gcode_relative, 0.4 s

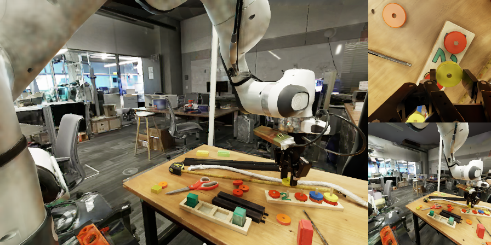R 668 -93 77, 0 1 -100, 50 87 1, 35. Camera 65 -299 395, 62 76 -21, 77 -64 -3

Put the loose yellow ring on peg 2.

G91 G1 X-0.1 Y0.4 Z0.1 A0.0 B0.0 C0.0 S0.0
